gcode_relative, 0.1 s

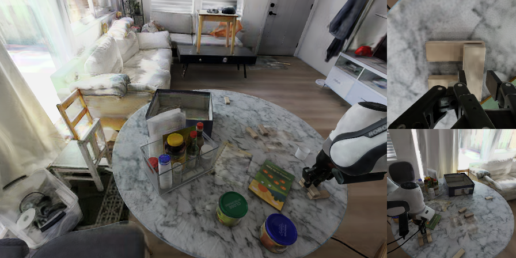R 409 -178 39, 1 0 -100, 50 87 0, 32. Camera 380 449 609, 58 -51 -63, -62 -78 6

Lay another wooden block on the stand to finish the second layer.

G91 G1 X1.7 Y-11.1 Z6.8 A0.0 B0.0 C0.7 S32.8
